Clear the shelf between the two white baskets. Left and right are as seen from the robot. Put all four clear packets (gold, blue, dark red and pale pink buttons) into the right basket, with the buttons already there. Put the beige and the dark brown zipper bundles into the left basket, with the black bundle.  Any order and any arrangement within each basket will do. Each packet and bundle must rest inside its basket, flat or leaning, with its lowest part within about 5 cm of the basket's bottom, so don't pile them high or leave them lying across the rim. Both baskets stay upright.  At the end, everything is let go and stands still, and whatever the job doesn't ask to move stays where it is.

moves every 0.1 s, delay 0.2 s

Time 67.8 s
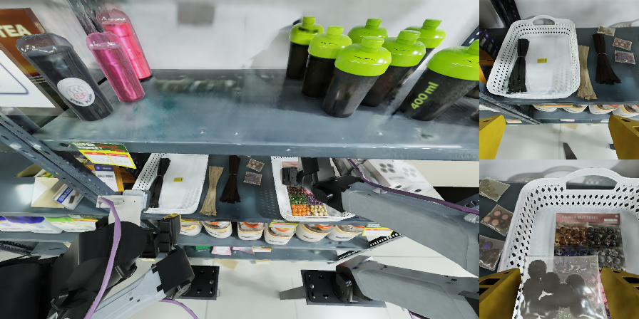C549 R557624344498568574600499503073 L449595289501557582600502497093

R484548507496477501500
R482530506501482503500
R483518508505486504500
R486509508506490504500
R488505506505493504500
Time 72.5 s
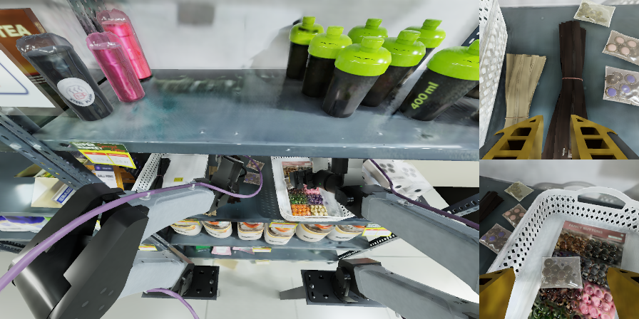C549 R560621342474560576595503530085 L489633341500570572600503498021

L506501503501504498500
L504502502501503499500
L502502501
L501502500
hold
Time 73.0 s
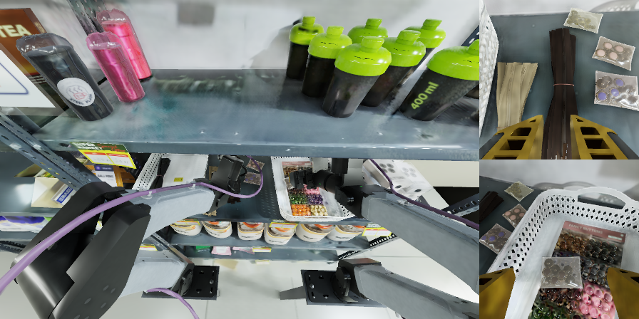C549 R560621342474560576595503530085 L491632342504568573600501493021

hold
hold
hold
L501508508500499500480
L503515515500499500480
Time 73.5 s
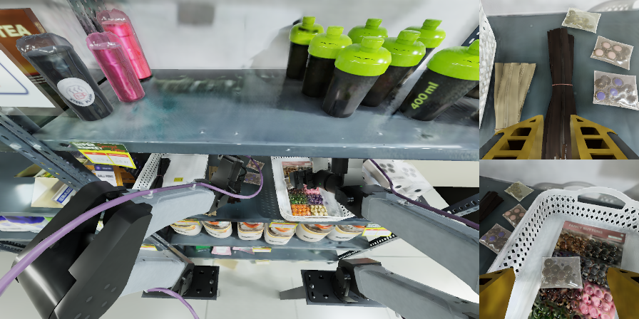C549 R560621342474560576595503530085 L491632342505568574600501492021

L504521517500499499494
L506518517
L507511514504500497500
L506508511505500497500
L505508507504500498500
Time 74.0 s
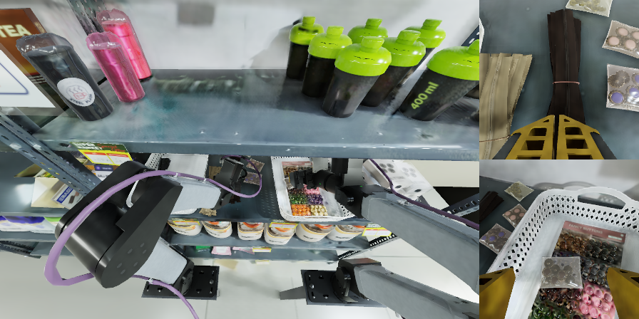C549 R560621342474560576595503530085 L491642345503571571600502494000

L503510504503500499500
L502511503
L500514499
L498514494
L496514488496500502500
